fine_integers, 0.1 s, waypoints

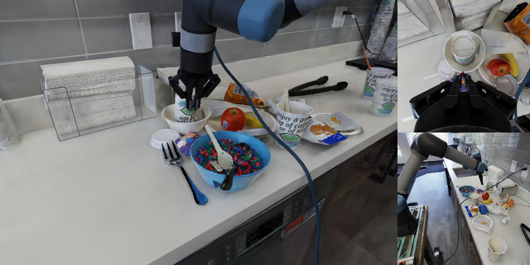R 691 361 118, 24 -6 -97, -31 -95 -2, 9. Camera 194 658 361, 73 -47 -50, -54 -84 0
69112,36091,11825,30609,-4874,3800,906

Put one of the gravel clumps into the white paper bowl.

70789,35981,11381,30575,-3950,4025,22
